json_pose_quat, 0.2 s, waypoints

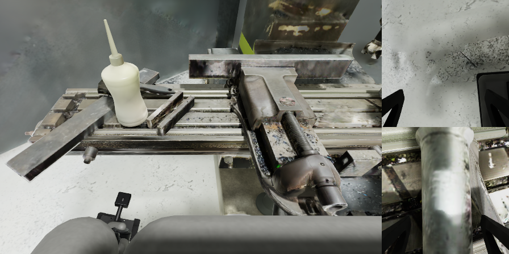R 455 -536 31, 42 -26 -87, -21 -96 19, 77. L 279 308 -360, 47 16 -87, -9 -97 -23, 89. Base. Camera 63 61 362, 69 0 -72, 0 -100 1
{"right": {"position": [0.455, -0.536, 0.031], "rotation": [0.118, 0.963, -0.080, 0.230], "gripper": 0.077}, "left": {"position": [0.279, 0.308, -0.360], "rotation": [0.102, -0.964, 0.074, -0.235], "gripper": 0.089}, "base": [0.000, 0.000, 0.000]}

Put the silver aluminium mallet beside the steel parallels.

{"right": {"position": [0.457, -0.537, 0.023], "rotation": [0.118, 0.963, -0.079, 0.228], "gripper": 0.079}, "left": {"rotation": [0.102, -0.964, 0.074, -0.234]}, "base": [0.000, 0.000, -0.001]}
